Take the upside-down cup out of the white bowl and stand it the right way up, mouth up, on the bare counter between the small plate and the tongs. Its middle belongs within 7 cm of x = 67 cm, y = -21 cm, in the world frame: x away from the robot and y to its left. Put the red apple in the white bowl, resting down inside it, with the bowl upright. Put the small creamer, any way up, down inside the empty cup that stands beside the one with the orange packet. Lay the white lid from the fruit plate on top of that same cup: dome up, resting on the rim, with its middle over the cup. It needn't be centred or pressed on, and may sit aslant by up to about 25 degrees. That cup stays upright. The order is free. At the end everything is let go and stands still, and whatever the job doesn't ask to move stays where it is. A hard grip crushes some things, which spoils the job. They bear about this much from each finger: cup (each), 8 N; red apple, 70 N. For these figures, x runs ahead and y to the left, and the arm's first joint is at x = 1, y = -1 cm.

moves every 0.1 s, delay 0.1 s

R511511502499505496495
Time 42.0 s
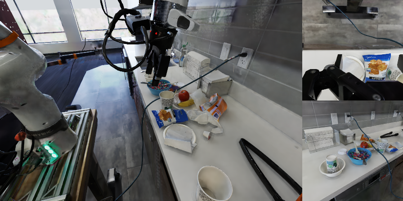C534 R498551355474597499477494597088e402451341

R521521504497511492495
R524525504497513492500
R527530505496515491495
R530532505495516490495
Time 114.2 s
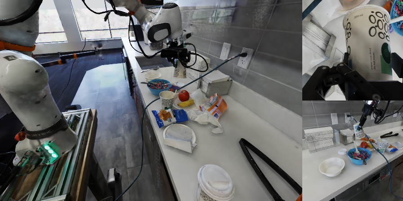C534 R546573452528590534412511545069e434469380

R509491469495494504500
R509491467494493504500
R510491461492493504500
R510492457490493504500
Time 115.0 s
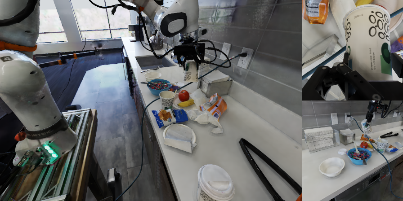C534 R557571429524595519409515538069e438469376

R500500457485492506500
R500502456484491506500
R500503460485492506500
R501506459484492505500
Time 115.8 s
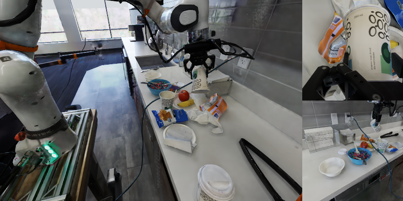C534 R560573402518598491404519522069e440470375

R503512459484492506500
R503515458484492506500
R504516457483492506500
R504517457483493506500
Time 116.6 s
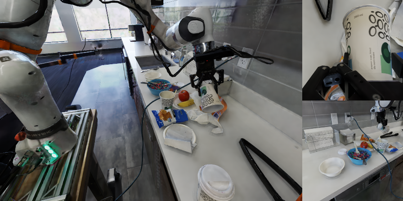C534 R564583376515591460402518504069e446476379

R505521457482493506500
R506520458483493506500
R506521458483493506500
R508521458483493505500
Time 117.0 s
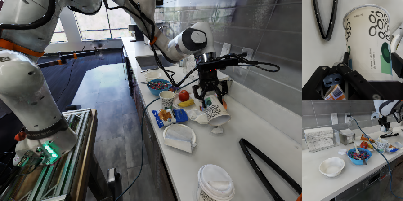C534 R565589362514583446401514496069e450482382

R509521459484493505500
R510522459484493505500
R511522459484493504500
R511522459485493504500
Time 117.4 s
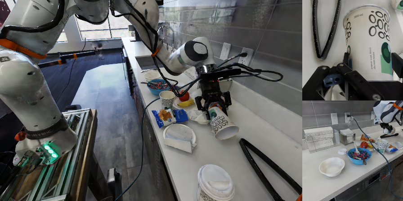C534 R567595350514573433401509488069e453489385

R511524460485494504500
R511526462486494504500
R511525465488495503500
R509526473492496502500
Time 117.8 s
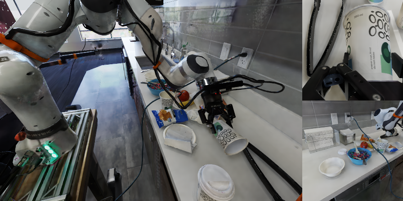C534 R569603337516562423402502481069e457497387

R508524481495498501500
R507521488
R506517492
R505512494
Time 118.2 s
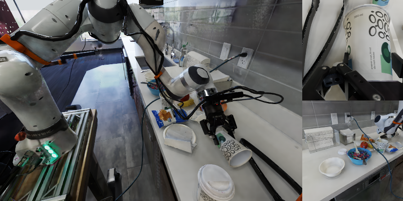C534 R570610331517557420402499479069e461505388

R503511496
R502510498
R501511499
R501512500
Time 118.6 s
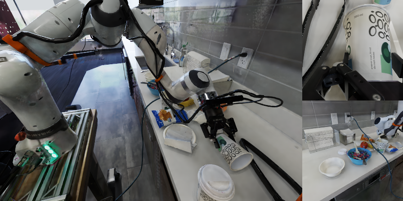C534 R571613330518556419402499478069e462508388

R501513500
R501512500
R500510500
R500507500
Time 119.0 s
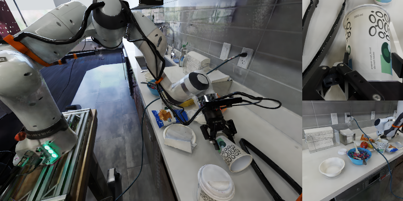C534 R571615330518556419402499478069e462509388

R500505501
R500504501
R500504501
R499503500
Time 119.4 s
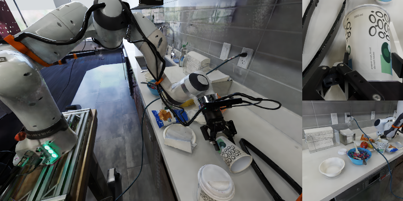C534 R571616330518556419402500478069e463510388

R499502500
hold
R498500502
R498499502
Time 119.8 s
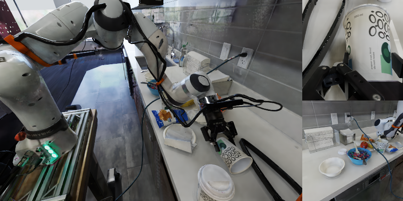C534 R572617329518557420402500479069e464510387

R497499502
R497499501
R497499501
R497499500
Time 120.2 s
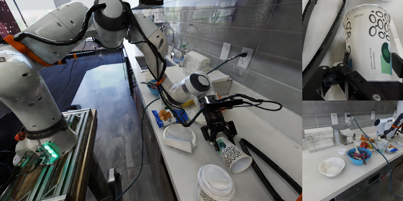C534 R572617330518557420402500479069e464510387

R497499499
R497500499500500500519
R497500499500500500519
R498500499500500500517
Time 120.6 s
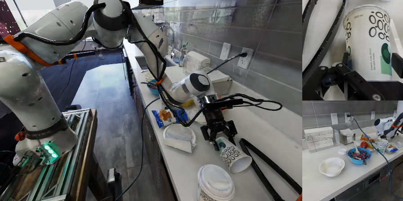C534 R572617330517558420402500479076e463510387

R499500500500500500507
hold
hold
hold
hold
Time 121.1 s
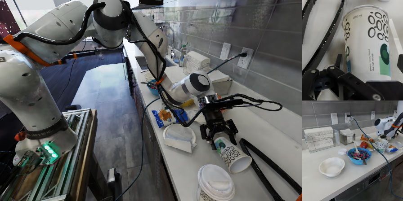C534 R571617330517558420402500479088e463509386

hold
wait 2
R500499500507500502500
R500499499515500504500
R500498497522500506500
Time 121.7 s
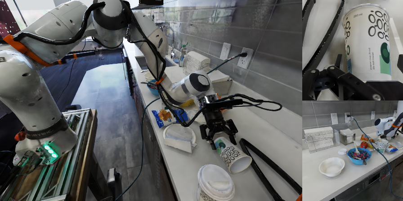C534 R571617330517560422402501479088e464508385

R501496494526499507500
R501493493528499507500
R500493495528499508500
R498495497528498508500
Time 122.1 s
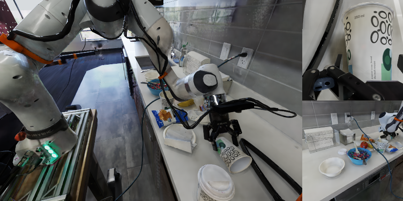C534 R572617329513577438402501480088e466499375

R498497499528498508500
R498498500528497507500
R499499499527497507500
R499500498527497507500
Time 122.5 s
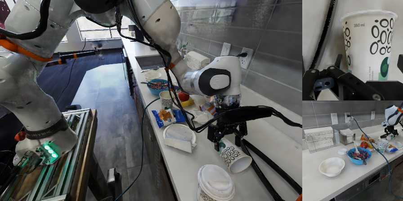C534 R572615329508592462402501481088e467491360

R499500497526497507500
R499500497526498507500
R499500497526498508500
R500500498527497508500
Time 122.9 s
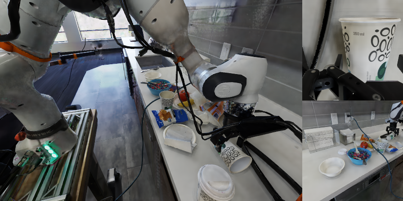C534 R571614328504599488402502481088e467488346

R501501498527497508500
R502503498520497506500
R503506498512497505500
R503511500506497504500
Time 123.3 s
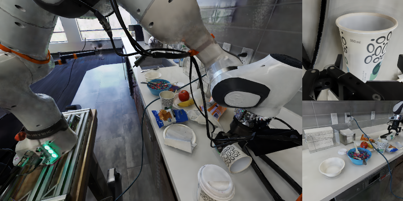C534 R571611327500599511402502482088e467489335

R503513504503497503500
R503513504503497503500
R502512500502497503500
R503510497
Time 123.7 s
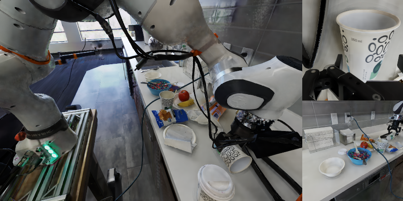C534 R571612329498599514402500480088e468490334

R504506495
R504501495
R502498496
R501496498
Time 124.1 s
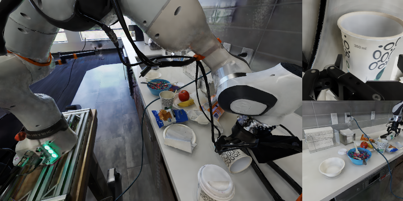C534 R572615328496599516402499478088e470493333

R499497500
R498498501
R497499501
R497499501
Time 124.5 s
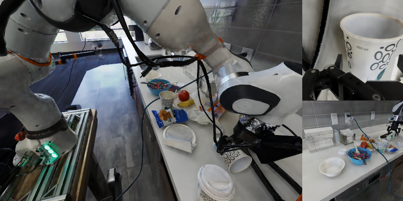C534 R572614328496599516402500478088e470494333

R497499501
R497499501
R497499501
R497499500
R497499500
R498499500
R498498500
R499498500
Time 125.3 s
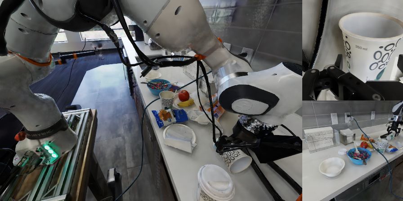C534 R572615328496599515402499478088e470494333

hold
hold
hold
hold
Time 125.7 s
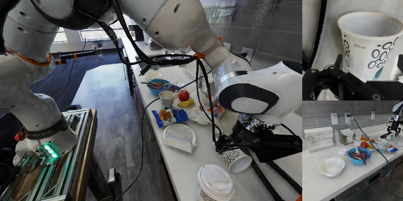C534 R571614328496599515402499478088e470493333

hold
hold
R504504497500501499490
R506506494500501499490
R507510491500501499492
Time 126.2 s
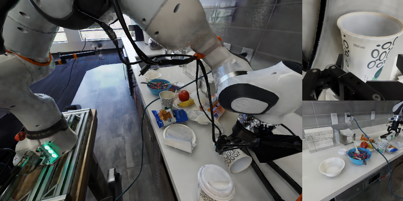C534 R571614328496599515402499478082e470493333

R508513490
R509513492
R510514492
R511514492
